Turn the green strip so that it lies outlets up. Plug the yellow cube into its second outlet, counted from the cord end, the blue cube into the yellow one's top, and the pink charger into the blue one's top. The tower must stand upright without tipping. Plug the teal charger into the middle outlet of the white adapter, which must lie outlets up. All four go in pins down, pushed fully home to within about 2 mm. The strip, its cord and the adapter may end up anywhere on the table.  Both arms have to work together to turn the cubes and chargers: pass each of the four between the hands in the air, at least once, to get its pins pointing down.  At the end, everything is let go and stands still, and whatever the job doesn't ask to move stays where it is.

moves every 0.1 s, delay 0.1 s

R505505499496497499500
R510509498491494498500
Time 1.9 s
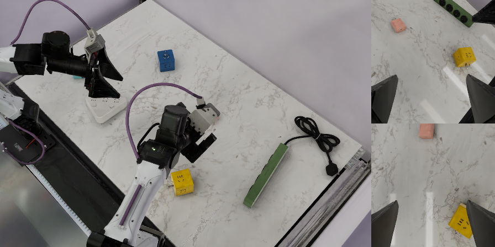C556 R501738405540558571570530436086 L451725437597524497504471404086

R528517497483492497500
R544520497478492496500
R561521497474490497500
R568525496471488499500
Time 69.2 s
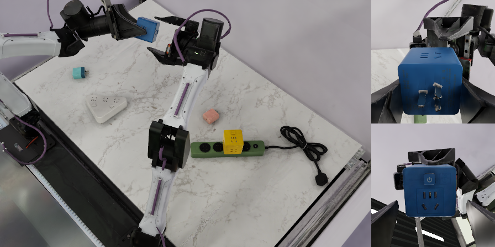C556 R474704471429524567472577442086 L469703474597477506490439421060

R484499515
R487501513
R491503513
R495504511501501499500
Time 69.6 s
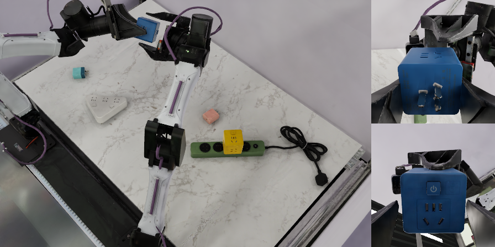C556 R468703474430524567472577443086 L469703474597477506490439421060

R499504509
R500503506
R500504504
R499503503
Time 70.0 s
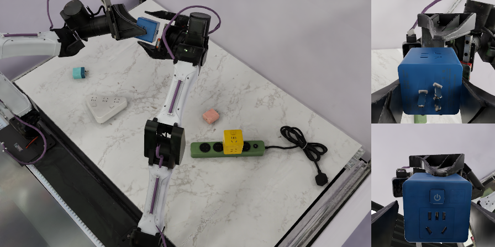C556 R467703475430523568472578444086 L469703474597477506490439421060

R500503503
R499503503
R499503502
R499503501
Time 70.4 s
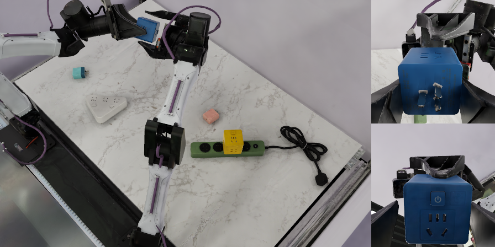C556 R467704476431523568472578444086 L469703474597477506490439421060

hold
hold
hold
R500501500500500500460
R500501500500500500460
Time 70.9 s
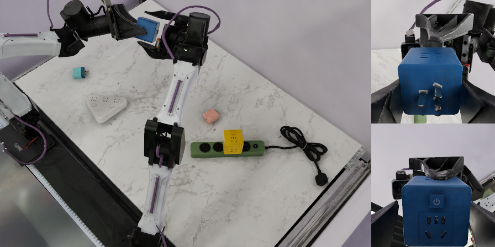C556 R467704476430524568472578444080 L469703474597477506490439421060

R500501500500500500460
R502500500500500500460 L500502498
R501500500500500500460 L500502498
R501500500500500500460 L500502498
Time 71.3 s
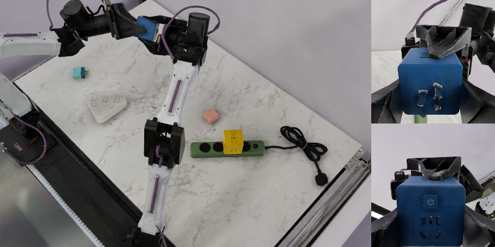C556 R467704476430524568472578444060 L469703475597476507491440421060

L500502498
L500502498
L500502499
L500502499
L500502499
L500502499
L500502498500501500521
L500502498500501500521
L497502497500501500520
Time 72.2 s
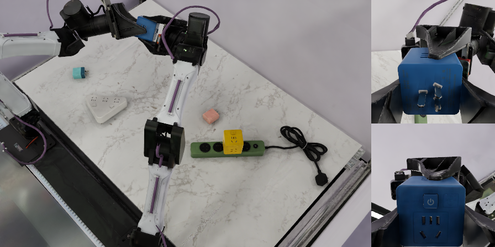C556 R467704476430524568472578444060 L469703475597476506490440421069

R501498500 L495503498
R500495498 L485505498499500500500
R500494498 L475508497499501501500
R500495498 L463510497
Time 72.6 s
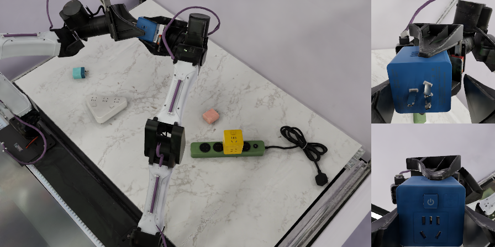C556 R467705477430524567472577443060 L468704473597477503488440421079

R500495498503500499490 L456509500499499500500
R504500496505500494490 L461509501499497499500
R508505493508500489490 L468509502499497500500
R518511485511501481490 L482508503
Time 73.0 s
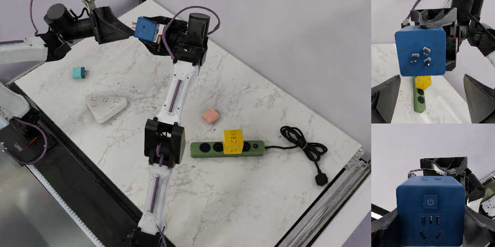C556 R467705476430524567474579444060 L456705472597476503488441420080

R527516477513503476490 L490509505498497501500
R538516465516503468490 L496508505498497501500
R544511457520502461490 L497508505498497501500
R546509454521499456490 L506506505498498500500
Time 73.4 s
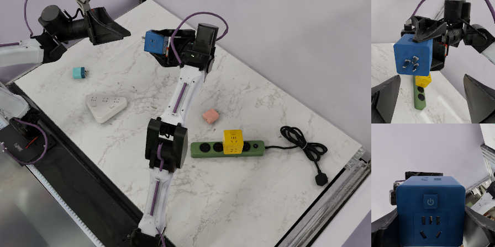C556 R476715472438533571489586450060 L453705472597476503487442420080

R546515453519497453490 L514506505499500499500
R545524454515495452490 L534511504499503500500
R545531454511493451490 L551515501499506501500
R546533454508490451490 L566519494499508501500
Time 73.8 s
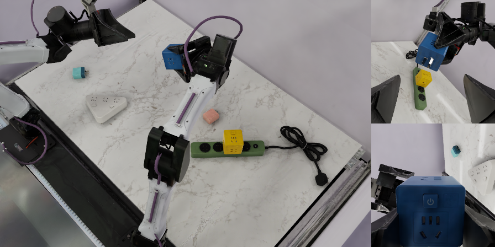C556 R491720459454543578526590465060 L459709472597477499485441421080

R547532454506488451490 L571522491500509500500
R547531453503485451490 L572528487501508499506
R547531452501483451490 L570532485501507499506
R546530451498481452490 L565537479502506499505
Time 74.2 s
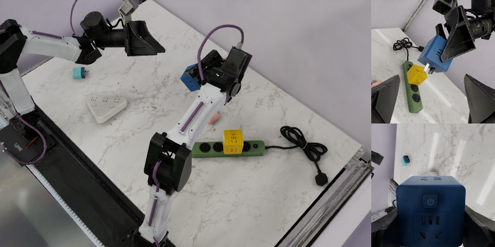C556 R507730448470556577565571473060 L482720466597481484476437426083

R546531450496479453490 L561538474502505498500
R547530451494476455490 L556541470502505498500
R548529451492474456490 L553545468502504498500
R544528456491475460490 L548549465502504498500
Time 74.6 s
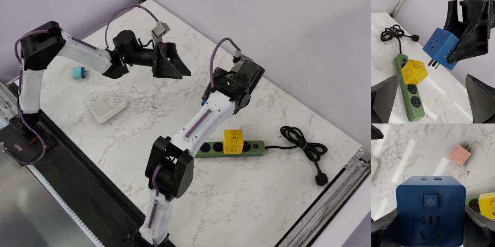C556 R522739436484568571592537486060 L501735455594484472468436430085

R540528460490476465490 L544552463502504499500
R527526469492482474490 L537552463502503499500
R519522477495487482490 L532551463501503500500
R508519484496492490490 L524541472501501499500
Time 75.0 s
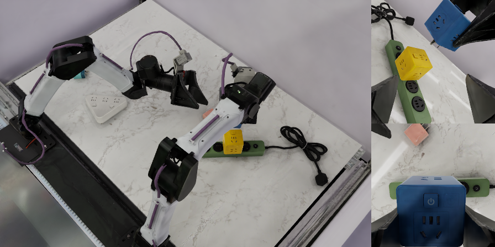C556 R534748426493577563600507502060 L514755440591486461462435434085

R504513491499495493490 L519532479501500499500
R501505495501497495490 L513516491501498498500
R499503496501498497490 L510505500501496497500
R499497496502498497490 L507498505501495497500
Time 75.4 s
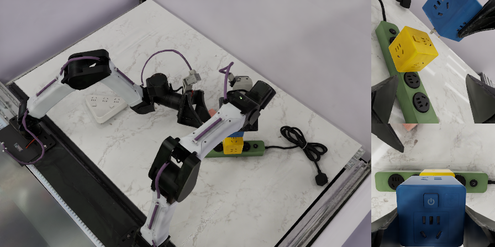C556 R535755423493580559600503507060 L518766431589488456460434436085

R499494497502499497490 L506497506501495497500
R499494497502499498490 L505500505501495499500
R499494497 L505501505501495499500
R498494496 L505501506501495499500
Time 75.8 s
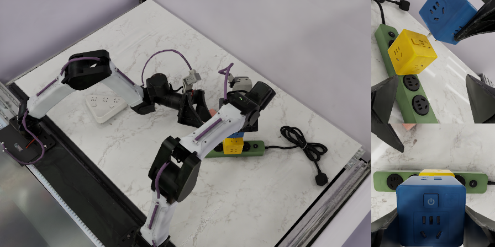C556 R536755423493580559600503508060 L518765432589487457459435436085

R498494496 L505501505501496499500
R498495497 L503501503
R499496499 L502501501
hold
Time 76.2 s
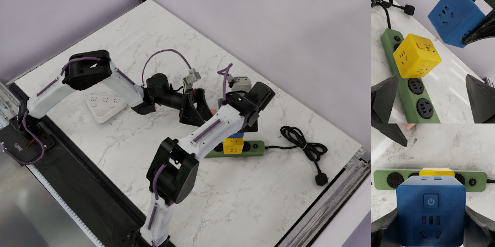C556 R535754422494580560600501508060 L520765433591486460461436434085

hold
R499502500
hold
hold
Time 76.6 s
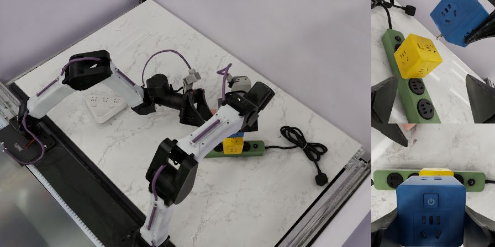C556 R535754422495579561600500508060 L520766433591486461461436433085

hold
R501502501501500500490
R503503501502500500490
R504506500
R505506500503500500490
R504505500503499500490
R502505500503499500490
